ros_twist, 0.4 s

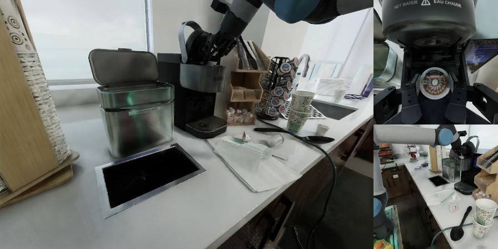R 711 63 311, 57 7 -82, 11 -99 0, 45. Camera 264 484 324, 73 -53 -42, -57 -82 5

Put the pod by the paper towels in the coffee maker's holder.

twist: {linear: {x: 0.000, y: 0.000, z: 0.000}, angular: {x: 0.00, y: 0.00, z: 0.00}}
gripper: {position: 0.011}
